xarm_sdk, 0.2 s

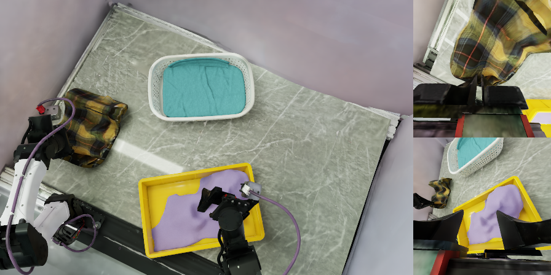R 234 -107 179, 74 44 -50, 20 -87 -46, 86. L 183 410 75, 38 25 -89, 60 -80 3, 9. Camera 87 -132 1241, 26 12 -96, 41 -91 0
right.set_servo_cartesian([234.2, -107.0, 178.8, -137.6, -47.1, -20.7])
right.set_gripper_position(850)
left.set_servo_cartesian([183.0, 410.0, 75.1, 178.0, -26.7, 37.9])
left.set_gripper_position(88)

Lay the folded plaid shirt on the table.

right.set_servo_cartesian([234.3, -106.9, 178.9, -137.6, -47.1, -20.7])
left.set_servo_cartesian([167.6, 412.7, 53.1, 179.8, -26.5, 36.1])
left.set_gripper_position(0)
